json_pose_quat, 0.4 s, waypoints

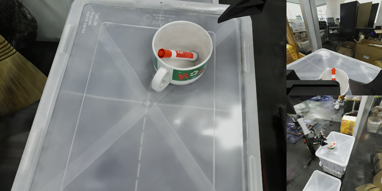R 579 -160 156, 83 54 -11, 54 -84 -3, 68. Camera 679 218 529, 3 -45 -89, -100 -6 0
{"arm": {"position": [0.579, -0.160, 0.156], "rotation": [0.200, -0.718, -0.200, -0.635], "gripper": 0.068}}

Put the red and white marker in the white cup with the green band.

{"arm": {"position": [0.573, -0.161, 0.156], "rotation": [0.200, -0.720, -0.213, -0.630], "gripper": 0.074}}
